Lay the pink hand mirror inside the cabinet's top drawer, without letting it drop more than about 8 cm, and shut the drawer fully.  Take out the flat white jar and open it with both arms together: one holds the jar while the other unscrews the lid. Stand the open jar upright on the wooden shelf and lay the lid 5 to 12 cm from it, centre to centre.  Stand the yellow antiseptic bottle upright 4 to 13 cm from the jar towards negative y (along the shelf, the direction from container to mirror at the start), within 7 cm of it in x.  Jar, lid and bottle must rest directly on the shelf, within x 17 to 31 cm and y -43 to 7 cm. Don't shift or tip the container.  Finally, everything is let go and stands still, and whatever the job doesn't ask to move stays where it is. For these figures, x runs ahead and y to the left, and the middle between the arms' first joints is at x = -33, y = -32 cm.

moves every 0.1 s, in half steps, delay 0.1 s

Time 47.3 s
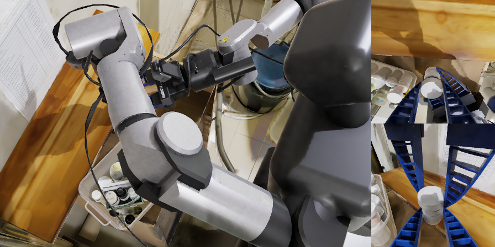C570 R461762359407524473472500596032e578745421 L463752359499600500531500595037e492675302

R449508500500506500490 L443502462502510508490
R460508500 L453508467502506506490
R463508502500506500490 L455514466502506506490
R456512502500506500490 L448520462502510508490
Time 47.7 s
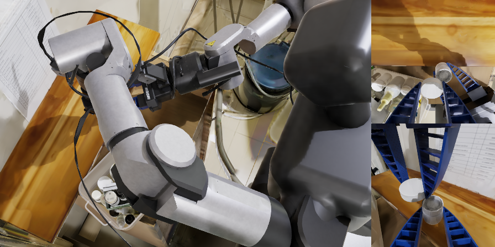C570 R452763359406524476475500597032e572746417 L454751353495600503537499593037e489675296

R461510502 L450522462502506508490e480522464
R466516505500504500490 L453528465502506506490e481528468
R468528504 L453534467504508505490
R475528502500504500490 L456530470502506506490
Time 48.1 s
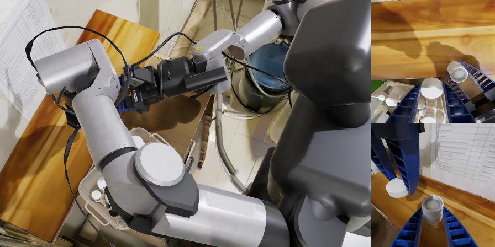C570 R445765360405524479478500598032e567747413 L445755347491599504542500591037e486678291

R485534505 L467540477501504504490
R492538502 L472550486
R498542507e504508492 L475550483499502503490
R499524504e499502498 L484530490
